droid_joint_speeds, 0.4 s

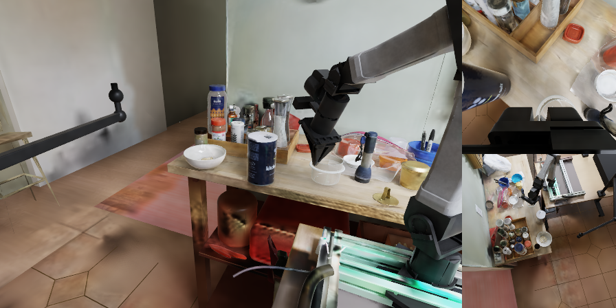R joints -17 88 64 -39 3 5, 314 -99 74, 41 -17 -89, -39 -92 0, 2. Camera -39 482 363, 73 -57 -38, -62 -79 0

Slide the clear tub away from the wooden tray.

[-0.01, -0.07, -0.14, 0.08, -0.02, -0.01, 1.00]
